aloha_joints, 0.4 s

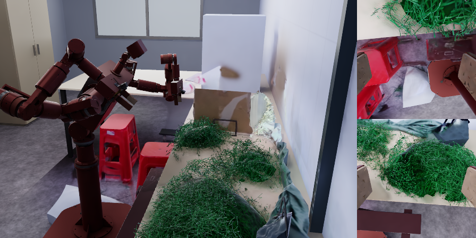R joints 142 24 -38 -116 116 96 43, 255 -485 453, 76 -2 -65, 1 -100 3, 74. L joints -18 68 -52 -112 -86 135 -70, 353 357 209, 7 -3 -100, -16 -99 2, 74. Camera 575 -1712 846, -10 93 -34, 99 11 0
[-0.316, 1.192, -0.904, -1.946, -1.496, 2.354, -1.219, 1.00, 2.472, 0.427, -0.655, -2.032, 2.018, 1.684, 0.752, 1.00]

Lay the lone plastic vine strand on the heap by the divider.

[-0.435, 1.397, -0.768, -1.896, -1.477, 2.215, -1.142, 0.70, 2.472, 0.430, -0.652, -2.026, 2.019, 1.684, 0.748, 1.00]
